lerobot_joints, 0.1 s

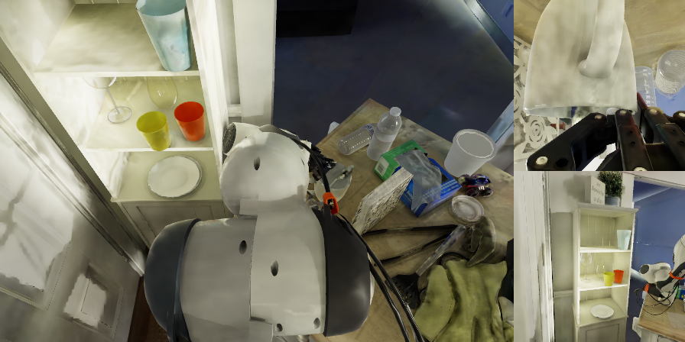R joints -7 34 -7 -101 -71 132 124, 658 -310 187, 10 -80 -59, 99 12 1, 10. Camera 135 -20 922, 58 -9 -81, -16 -99 0
{"j1.pos": -7.0, "j2.pos": 34.2, "j3.pos": -7.4, "j4.pos": -101.2, "j5.pos": -71.3, "j6.pos": 131.9, "j7.pos": 124.3, "grip.pos": 12}

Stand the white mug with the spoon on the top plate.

{"j1.pos": -3.4, "j2.pos": 26.4, "j3.pos": -6.8, "j4.pos": -109.5, "j5.pos": -74.3, "j6.pos": 131.3, "j7.pos": 125.2, "grip.pos": 0}
